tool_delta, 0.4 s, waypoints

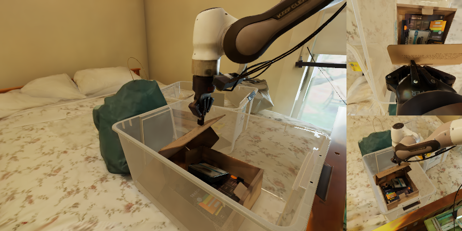R 98 278 541, -1 100 -1, -66 -1 -75, 1. Camera 441, 0 42 91, 100 1 0

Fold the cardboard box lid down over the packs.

R567494548501501500499
